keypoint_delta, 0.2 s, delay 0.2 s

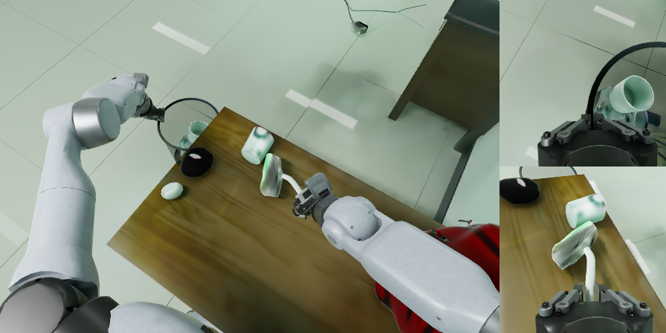R 140 846 354, -15 82 55, 82 -21 53, 19. L -327 1053 738, 12 94 32, 99 -7 -16, 5. Camera 980, 0 89 46, 100 0 0

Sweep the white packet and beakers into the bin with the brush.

R509529497520481532494494503 L500500500495501501504500499
